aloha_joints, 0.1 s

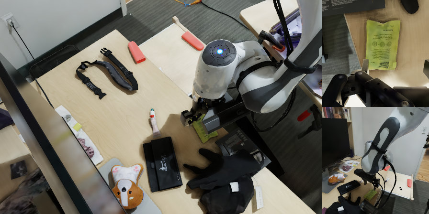R joints 13 30 -10 -127 14 156 81, 543 17 67, 0 3 -100, 100 1 0, 81. Camera 808 257 832, -20 -40 -89, -89 46 0
[0.223, 0.515, -0.174, -2.212, 0.252, 2.727, 1.418, 0.93]

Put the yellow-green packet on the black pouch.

[0.277, 0.465, -0.212, -2.266, 0.215, 2.718, 1.477, 0.93]
